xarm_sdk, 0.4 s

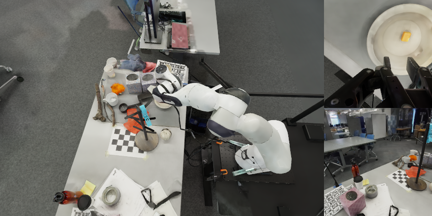R 535 -427 123, -11 -7 -99, 67 -74 -2, 30. Camera 538 254 1244, 2 -46 -89, -100 -4 0
arm.set_servo_cartesian([534.7, -426.7, 123.0, -178.9, 7.4, 42.4])
arm.set_gripper_position(294)

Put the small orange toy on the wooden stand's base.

arm.set_servo_cartesian([557.6, -446.9, 102.2, -179.8, 10.3, 33.3])
arm.set_gripper_position(286)
